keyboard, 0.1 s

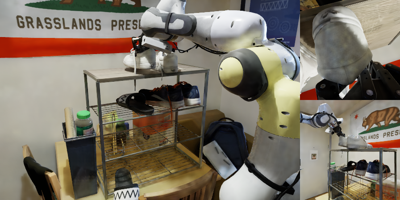R -60 97 1089, -47 67 58, -88 -30 -37, 10. Camera 818, 0 29 96, 100 0 0

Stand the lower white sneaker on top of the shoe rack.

> a2 f5 w3 x10
